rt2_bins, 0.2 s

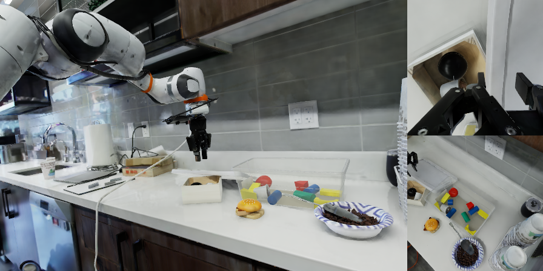R 732 54 135, -1 0 -100, 100 5 -1, 43. Camera 0 -520 279, 80 60 -6, 59 -80 -10

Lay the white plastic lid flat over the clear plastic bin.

0 128 128 118 128 128 128 128
